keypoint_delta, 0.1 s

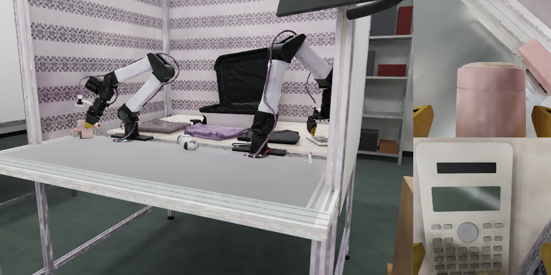R 507 273 1425, 5 96 28, 100 -6 3, 93. L -545 249 1524, -53 83 -20, -32 2 95, 79. Camera 312, 0 20 98, 100 0 0

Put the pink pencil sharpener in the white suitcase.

R496502501489496496489507496 L499508502499497501493500508
